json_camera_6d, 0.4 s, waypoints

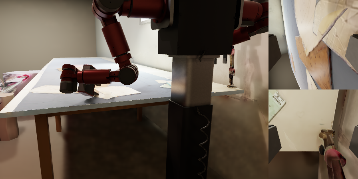R 592 -190 1366, 4 98 20, 93 -11 34, 78. L -212 -17 1131, 29 28 92, -15 96 -24, 78. Camera 273, 0 -98 -21
{"right": {"position": [0.592, -0.190, 1.366], "rotation": [-0.356, -0.170, 0.919, 0.934, -0.111, 0.341], "gripper": 0.078}, "left": {"position": [-0.212, -0.017, 1.131], "rotation": [0.945, 0.068, -0.319, -0.151, 0.958, -0.244], "gripper": 0.078}}

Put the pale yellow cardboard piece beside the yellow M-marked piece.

{"right": {"position": [0.592, -0.190, 1.366], "rotation": [-0.356, -0.170, 0.919, 0.934, -0.111, 0.341], "gripper": 0.078}, "left": {"position": [-0.214, -0.016, 1.127], "rotation": [0.945, 0.068, -0.320, -0.153, 0.957, -0.247], "gripper": 0.078}}
